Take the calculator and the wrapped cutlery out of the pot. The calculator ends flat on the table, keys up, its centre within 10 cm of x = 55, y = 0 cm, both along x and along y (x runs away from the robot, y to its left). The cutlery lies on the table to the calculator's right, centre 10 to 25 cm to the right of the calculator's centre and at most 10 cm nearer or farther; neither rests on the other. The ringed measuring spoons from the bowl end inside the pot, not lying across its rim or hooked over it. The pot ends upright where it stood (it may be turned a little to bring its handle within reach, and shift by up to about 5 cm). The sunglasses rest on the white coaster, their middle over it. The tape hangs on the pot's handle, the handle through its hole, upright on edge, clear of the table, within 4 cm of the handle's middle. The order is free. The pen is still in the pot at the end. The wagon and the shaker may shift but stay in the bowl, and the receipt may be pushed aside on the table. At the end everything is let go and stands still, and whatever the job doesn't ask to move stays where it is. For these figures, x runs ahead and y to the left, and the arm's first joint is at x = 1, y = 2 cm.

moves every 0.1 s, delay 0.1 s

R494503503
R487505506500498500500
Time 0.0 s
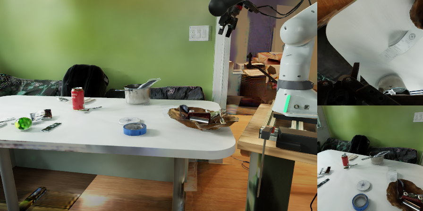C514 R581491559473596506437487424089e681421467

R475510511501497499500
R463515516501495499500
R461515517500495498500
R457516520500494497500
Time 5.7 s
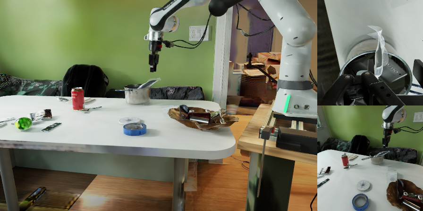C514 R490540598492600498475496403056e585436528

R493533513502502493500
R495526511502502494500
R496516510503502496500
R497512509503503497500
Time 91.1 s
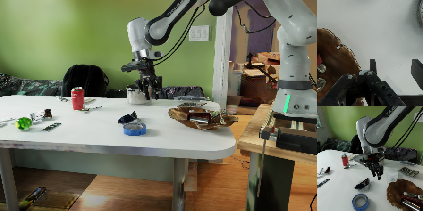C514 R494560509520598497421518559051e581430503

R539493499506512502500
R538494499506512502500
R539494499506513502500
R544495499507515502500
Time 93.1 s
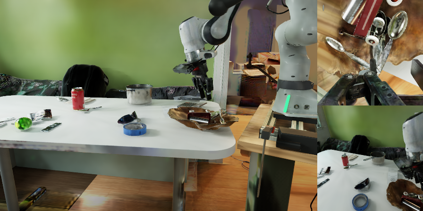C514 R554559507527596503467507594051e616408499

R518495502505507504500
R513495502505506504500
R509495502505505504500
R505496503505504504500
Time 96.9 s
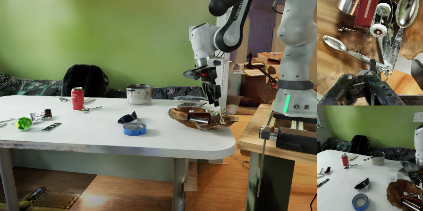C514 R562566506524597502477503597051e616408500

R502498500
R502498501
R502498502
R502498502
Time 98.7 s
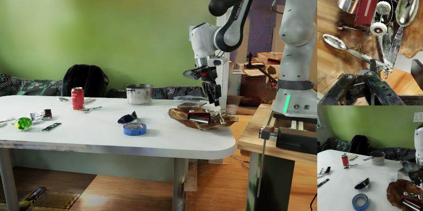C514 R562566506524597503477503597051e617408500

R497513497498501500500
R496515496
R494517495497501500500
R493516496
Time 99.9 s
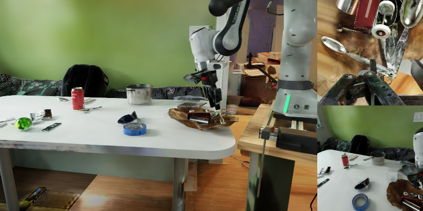C514 R563570506526597500479505598051e612410502

R492507498
R495506499
R497504500
hold
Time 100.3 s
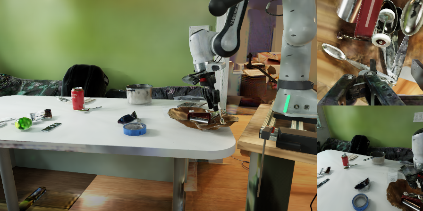C514 R561572505525597499479506598051e610410503

hold
R500498501
R501498501
R501498501
R501498501
R501498501
R501498501
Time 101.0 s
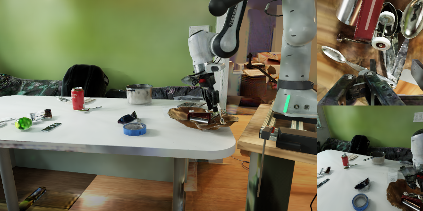C514 R561572505525597499479507597051e609411504

R501498501
R501498501
R501498501
R501498501
R502498501
R502499500
R503499500
R503500500
R503500500
R502500500
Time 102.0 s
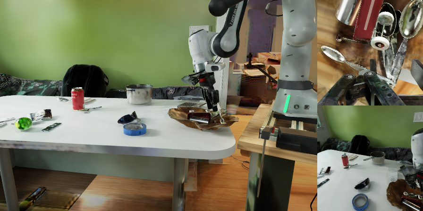C514 R561572505524597499479506597051e609411503

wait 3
R501502500500499499500
R502504500499498499500
R503508500
R503511500498497499500
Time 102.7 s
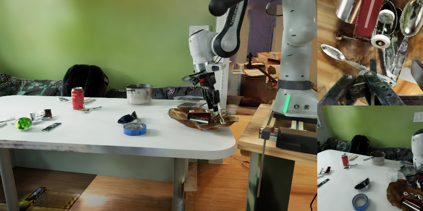C514 R561572505525597499478506597051e609411503

R503513501498497500500
R501515500498498500500
R500517500498498500500
R499517500e481509500
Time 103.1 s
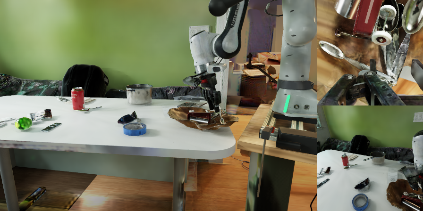C514 R563573506525597500477506597051e609411504

R499517499e481509498
R498516497
R497513495497497501500
R498512495497497500500
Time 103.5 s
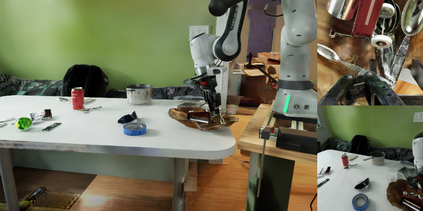C514 R563576507525597500478505597051e607412503

R499511496497497500500
R498509497497497500500
R497508497497497500460
R497508497497497501460
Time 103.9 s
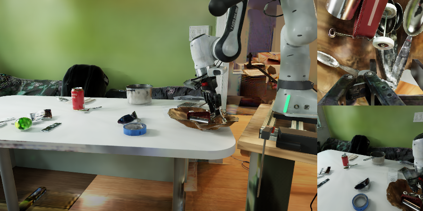C514 R564576507526597500478506597050e606412503

R497507497498497500460
R499507497498498500462
R500507497498498499472
R500506498499499499481
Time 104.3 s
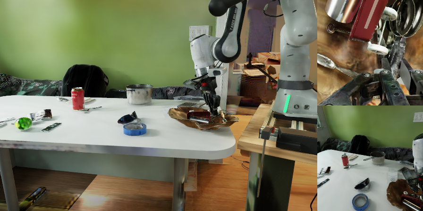C514 R563577506524597499476507597017e605413503

R503506497499499498486
R504506498499500498486
R504506498499500498486
R504506498
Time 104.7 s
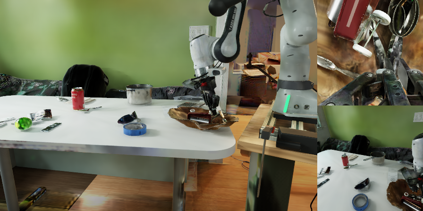C514 R562577506524597499476507597014e605413503

R504506498
R504506498
R504505498
R504505498
R504505498
R504505498
R504505498
R504505498
R504505498
R504505498
R504505498
R504504498500500498529
R504502499500500499529
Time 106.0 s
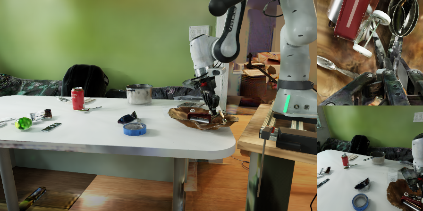C514 R562577506524597499476507597014e605413503

R503498499500499499529
R502493499501498500519
R501490498502496502510
R501488497503494503500
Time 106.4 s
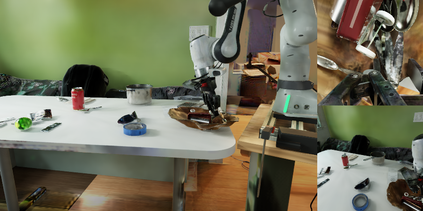C514 R562577505524597499475507597042e604413503

R501487498504493503500
R501486499504493504500
R501486501504496503500e519491488
R502488502504498503500e517492490
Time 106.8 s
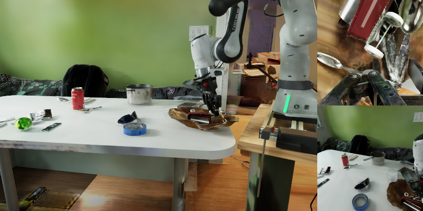C514 R562577504523597501469506595043e605412502

R501489502503499503500
R501490501502500502500
R502490502
R502490502
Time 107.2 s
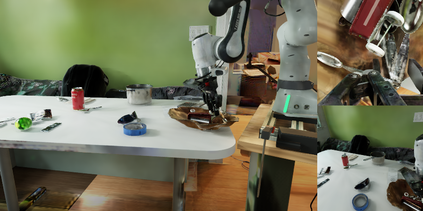C514 R562576504522597503468504594043e606412500

R502491502
R502493501
R501496501
hold
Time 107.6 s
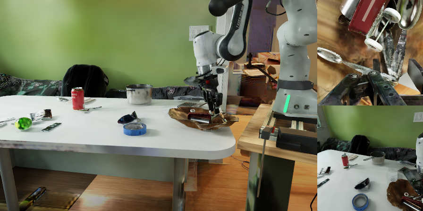C514 R562574504520598504468503595043e609411500

hold
hold
hold
hold
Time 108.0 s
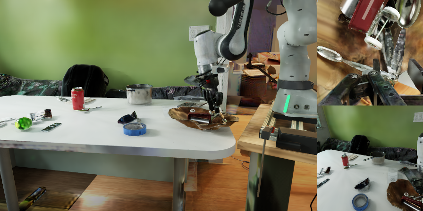C514 R562573505520598504468502595043e610410499

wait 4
R498502500
R498501500
R498501500
R498501500
R498501500
